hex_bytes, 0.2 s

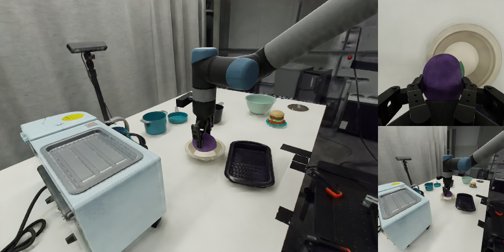R 42 350 573, 0 100 0, 49 0 87, 52. Camera 446, -1 45 89, 100 3 0

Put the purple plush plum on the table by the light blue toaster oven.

7FA7EA7F3800800800DDF
